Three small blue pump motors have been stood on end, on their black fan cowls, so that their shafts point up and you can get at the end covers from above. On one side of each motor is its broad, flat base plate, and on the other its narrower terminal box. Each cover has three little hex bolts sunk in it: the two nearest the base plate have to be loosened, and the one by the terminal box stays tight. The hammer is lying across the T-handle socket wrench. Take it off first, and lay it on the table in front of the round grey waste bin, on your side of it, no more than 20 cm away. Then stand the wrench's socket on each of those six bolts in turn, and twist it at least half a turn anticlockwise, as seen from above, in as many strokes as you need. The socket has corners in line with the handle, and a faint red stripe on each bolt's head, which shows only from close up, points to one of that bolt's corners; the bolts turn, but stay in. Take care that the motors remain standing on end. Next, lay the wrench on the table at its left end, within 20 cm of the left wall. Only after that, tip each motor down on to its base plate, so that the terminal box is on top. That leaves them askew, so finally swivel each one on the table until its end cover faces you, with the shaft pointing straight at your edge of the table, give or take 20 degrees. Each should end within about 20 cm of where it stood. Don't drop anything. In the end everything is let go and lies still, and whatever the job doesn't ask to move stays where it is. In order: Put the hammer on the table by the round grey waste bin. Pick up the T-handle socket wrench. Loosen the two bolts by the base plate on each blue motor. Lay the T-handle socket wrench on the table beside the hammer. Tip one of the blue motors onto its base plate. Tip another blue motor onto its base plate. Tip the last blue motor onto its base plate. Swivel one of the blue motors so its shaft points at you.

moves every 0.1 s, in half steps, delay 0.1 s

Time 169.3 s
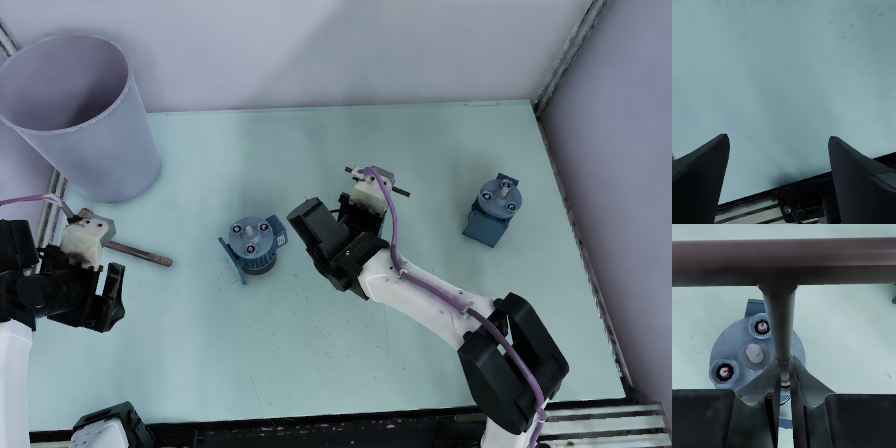C561 R524693364544535583589498454007 L410689317514587547596500471070

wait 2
R501516496494498497494
R501528492490496497494
R494516499492488501494
R487504504495480507494
R478498511499466508494
R468492516503454510494
R469492518505446509494
R471494520505438507494
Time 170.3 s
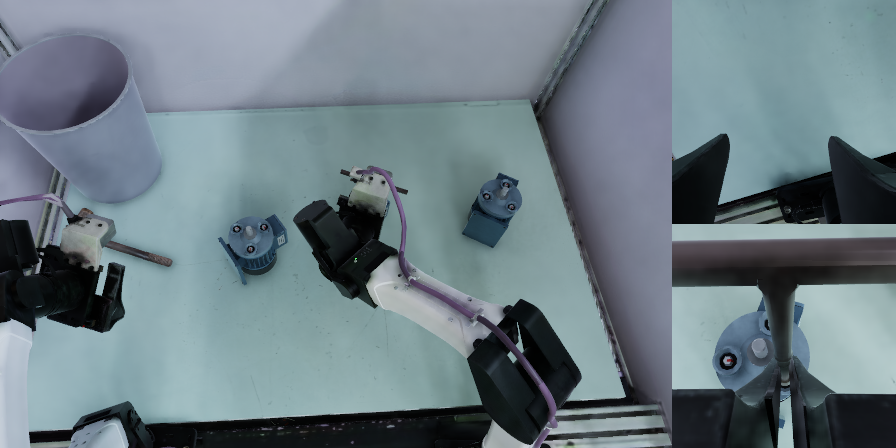C561 R522693364531537587595497468007 L410689317514587547596500471070

R472492514507436507494
R470488510509432507494
R467486506511432506494
R467482504513430506494
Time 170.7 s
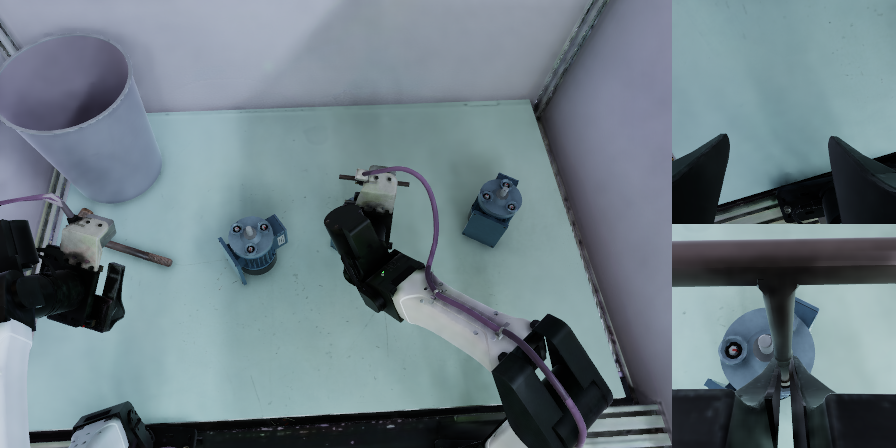C561 R521693364508538592600498492007 L410689317514587547596500471070

R466478502515430506494
R466472500517430508493
R466474496515430506494
R467474494515428506494
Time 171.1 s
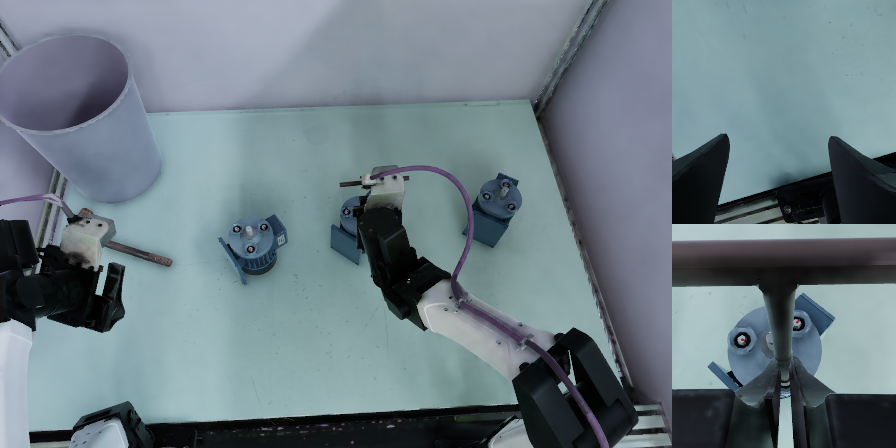C561 R521693364484537591598499518007 L410689317514587547596500471070

R467474490515428506494
R468474486517428506494
R468488486511428506494
R466502485506426503494
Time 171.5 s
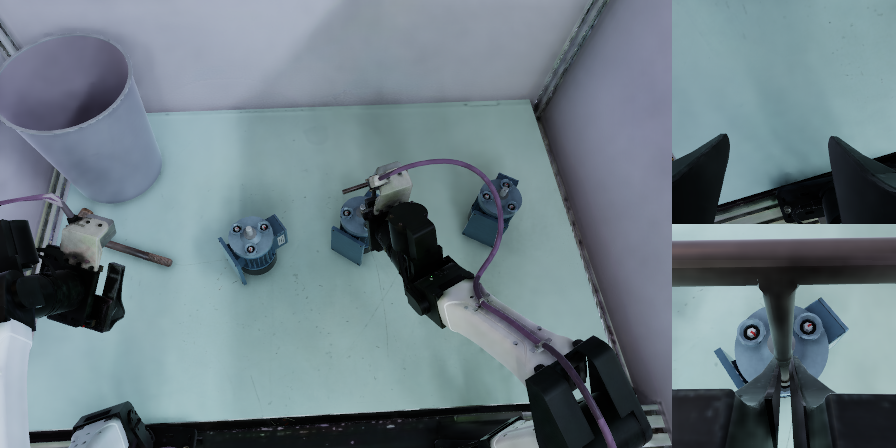C561 R520693364461537584591500542007 L410689317514587547596500471070

R468502482506426503494
R471502478505426505494
R471502476505426505494
R473502476505426505494
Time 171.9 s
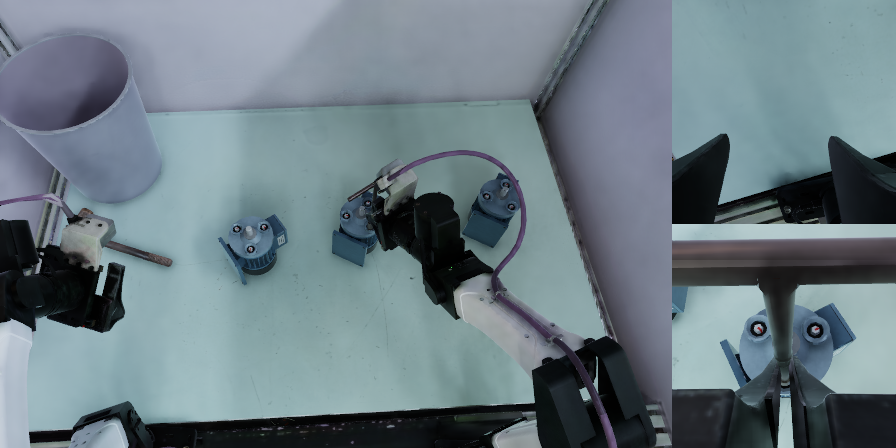C561 R520693363441537572577500563007 L410689317514587547596500471070

R473504476503426504494
R477504473503426506494
R480504471501426508494
R482504467501426508494
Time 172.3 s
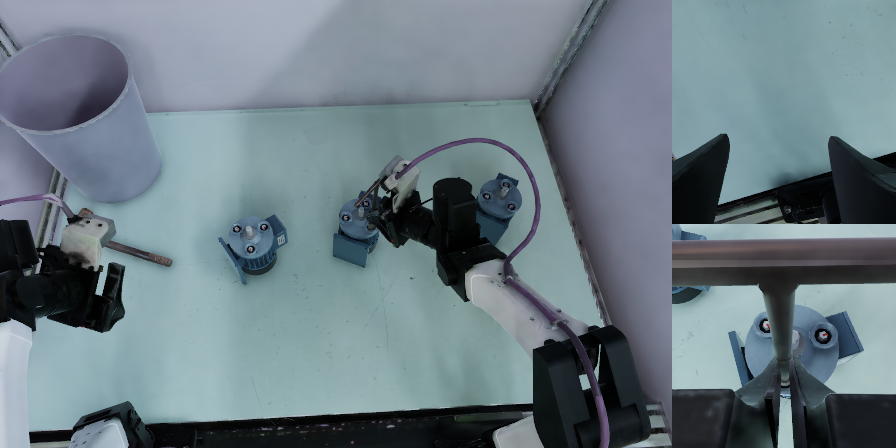C561 R520693362425536555559501581007 L410689317514587547596500471070

R484504466501426510494
R487504462498428512494
R489504458498428514494
R492502457496430516494
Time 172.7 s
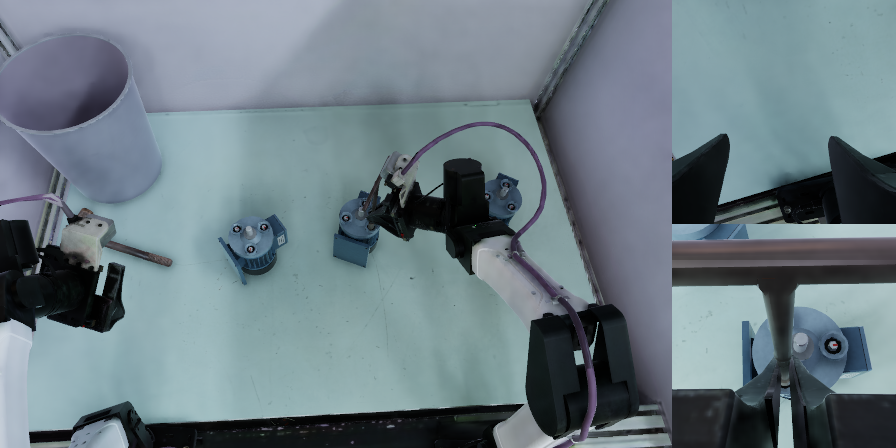C561 R520693362413536533536501593007 L410689317514587547596500471070

R491498459496436518494
R495494463495442520494
R495490463495448522494
R495488465493452523494
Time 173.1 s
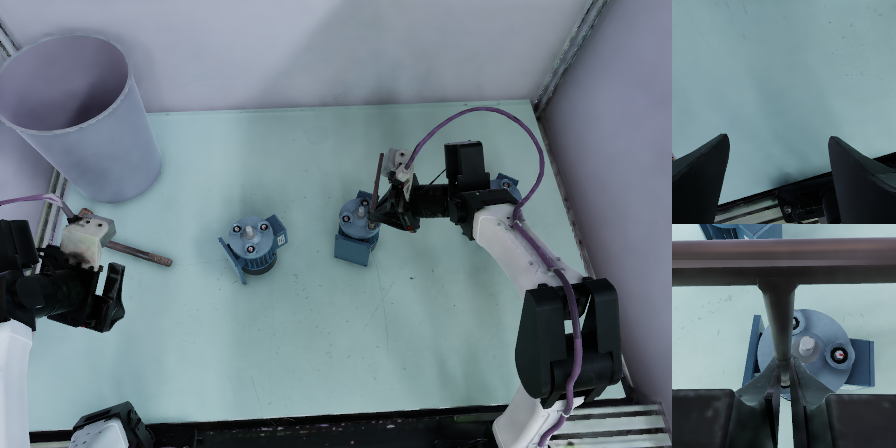C561 R520693361408537513514501599007 L410689317514587547596500471070

R494484469493458525494
R493480473492464527494
R491480479492472527494
R490478483492478529494
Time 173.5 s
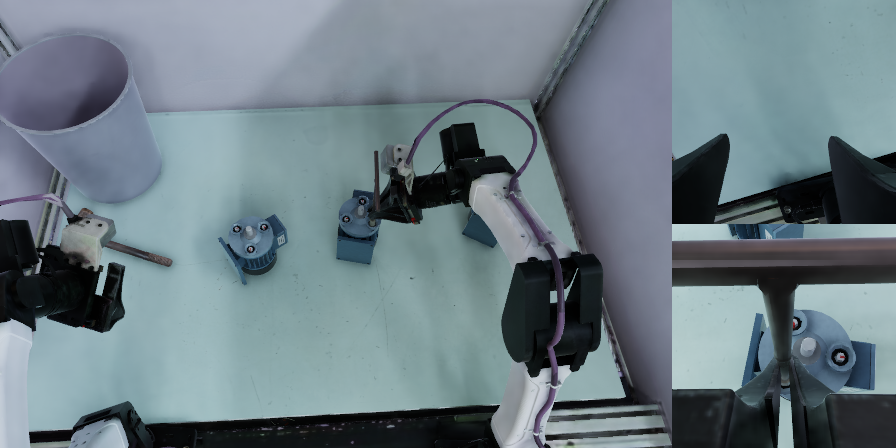C561 R520693362407538499499500600007 L410689317514587547596500471070

R489478489492484529494
R491476495494488529494
R491474491494500529494
R492472487492512527494
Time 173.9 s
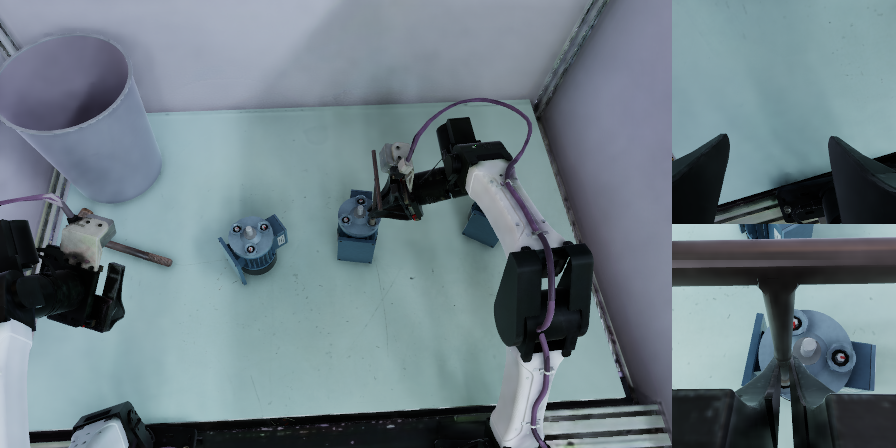C561 R520693362407538495495500600007 L410689317514587547596500471070

R492448481500512528494
R493422477509506525494
R493400479515498524494
R493386477523494523494
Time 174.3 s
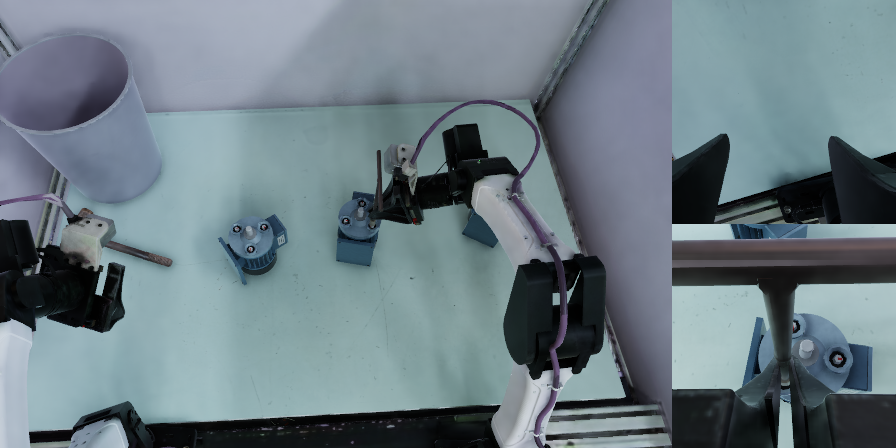C561 R520688362406534503503497600007 L410689317514587547596500471070

R496418467512502520494
R498450466502512516494
R499480460491522511494
R501496464487530506494
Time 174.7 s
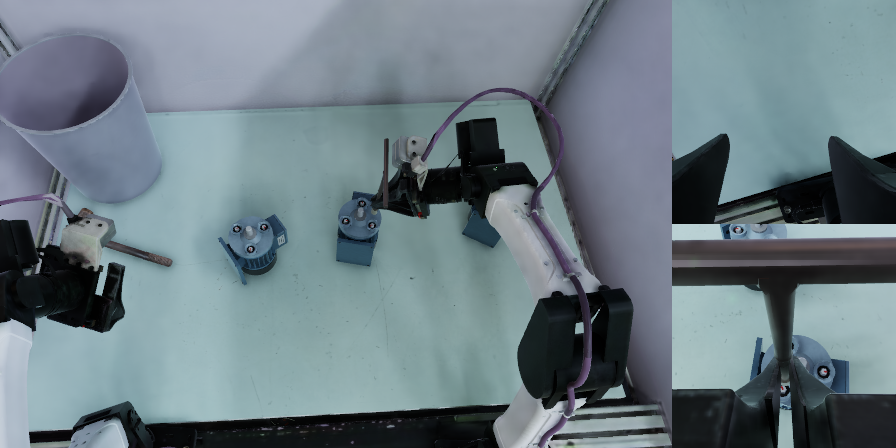C561 R521678357406531511509491599007 L410689317514587547596500471070

R501500474488532502494
R501500480490530503494
R498500484490526503494
R498506484490524503494
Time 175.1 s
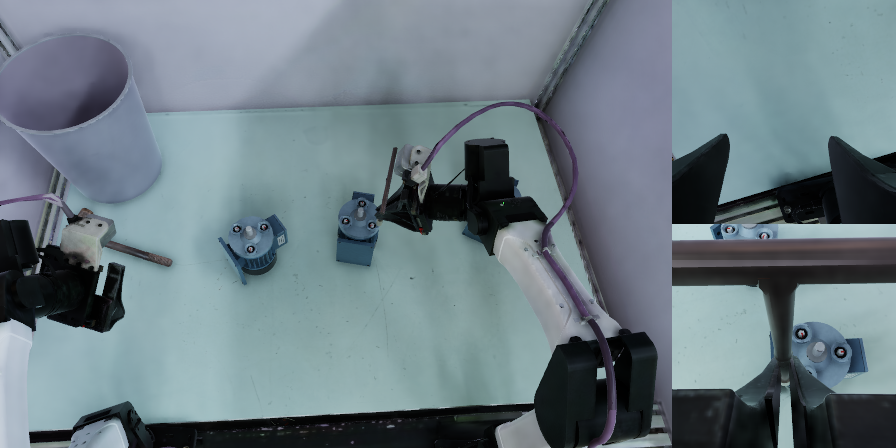C561 R522677354410534526526496596007 L410689317514587547596500471070

R500510482490524501494
R501514480490522501494
R498510482494518501494
R498508488496510503494
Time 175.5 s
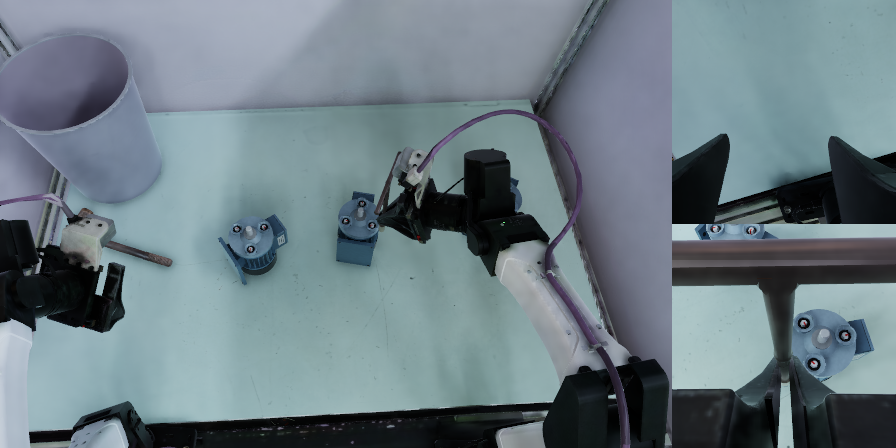C561 R523678352415538536539500592007 L410689317514587547596500471070

R495510493
R495510495
R493512493499496504494
R493512491501494504494
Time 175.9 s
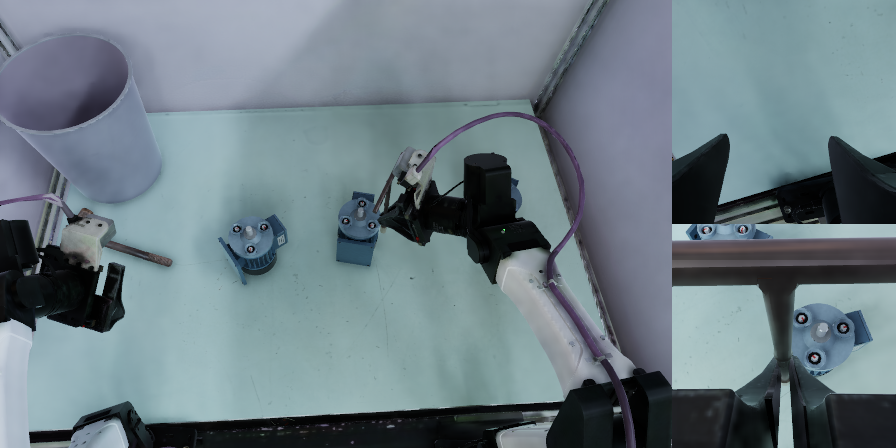C561 R523678352417539539543501590007 L410689317514587547596500471070

R493510491501492504494
R493504493501494504494
R493496495503494504494
R495494495501494504494
